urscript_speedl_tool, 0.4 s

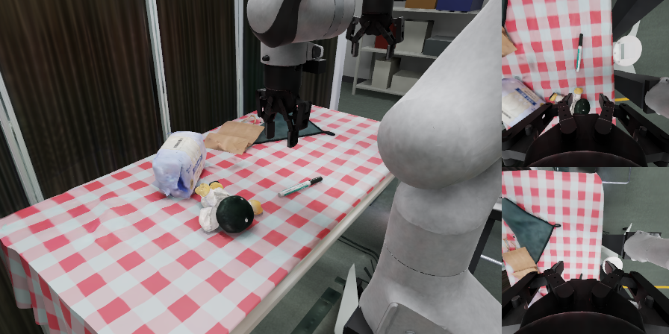R 326 186 977, 3 100 -1, 77 -3 -63, 85. L 64 299 695, 1 100 -1, 67 -1 -74, 56. Camera 493, 0 47 88, 100 0 0

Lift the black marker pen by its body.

speedl(in_tool([0.000, 0.000, 0.000, 0.00, 0.00, 0.00]), a=5) # right
rq_move(0) # right
speedl(in_tool([0.130, -0.037, 0.153, 0.02, 0.01, 0.17]), a=5) # left
rq_move(118) # left
